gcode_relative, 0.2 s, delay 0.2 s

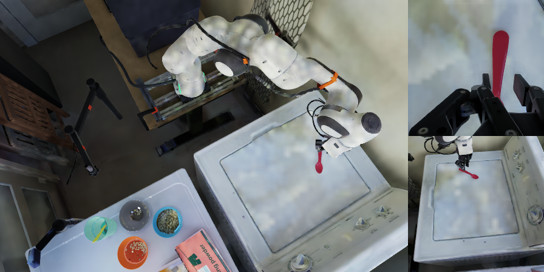R 634 317 59, -1 0 -100, 62 79 0, 35. Camera 636 -267 1158, -26 14 -95, 48 88 0

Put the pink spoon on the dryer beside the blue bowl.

G91 G1 X0.5 Y0.3 Z-8.3 A-0.1 B-0.2 C0.0 S0.3
